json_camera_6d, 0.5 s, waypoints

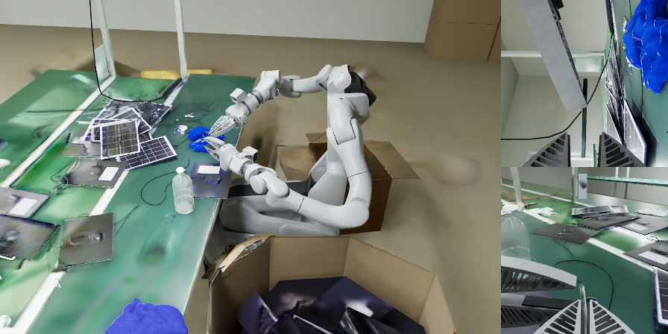R -154 -132 1788, -70 63 -33, -67 -42 61, 4. L -169 -96 1755, -66 -43 62, 0 82 57, 26. Camera 1037, 0 -83 -56
{"right": {"position": [-0.154, -0.132, 1.788], "rotation": [-0.246, -0.649, -0.720, -0.670, -0.423, 0.610], "gripper": 0.004}, "left": {"position": [-0.169, -0.096, 1.755], "rotation": [0.752, -0.380, 0.539, 0.005, 0.821, 0.571], "gripper": 0.026}}

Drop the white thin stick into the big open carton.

{"right": {"position": [-0.154, -0.132, 1.788], "rotation": [-0.247, -0.649, -0.719, -0.669, -0.423, 0.611], "gripper": 0.001}, "left": {"position": [-0.190, -0.106, 1.768], "rotation": [0.745, -0.381, 0.547, 0.002, 0.821, 0.570], "gripper": 0.000}}
